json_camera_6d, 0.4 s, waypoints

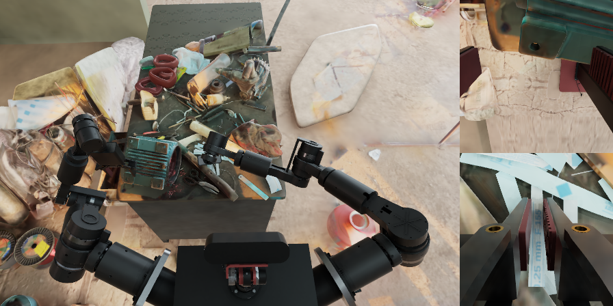R -95 33 1362, -6 4 100, 99 -13 6, 10. L -433 89 1154, 1 50 87, 100 -2 0, 86. Camera 1213, -2 -51 -86
{"right": {"position": [-0.095, 0.033, 1.362], "rotation": [-0.131, -0.991, 0.033, 0.990, -0.128, 0.063], "gripper": 0.010}, "left": {"position": [-0.433, 0.089, 1.154], "rotation": [-0.017, -0.867, 0.499, 1.000, -0.019, 0.001], "gripper": 0.086}}

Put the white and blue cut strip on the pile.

{"right": {"position": [-0.094, 0.031, 1.343], "rotation": [-0.126, -0.991, 0.038, 0.991, -0.123, 0.060], "gripper": 0.006}, "left": {"position": [-0.433, 0.089, 1.155], "rotation": [-0.019, -0.866, 0.500, 1.000, -0.021, 0.002], "gripper": 0.086}}
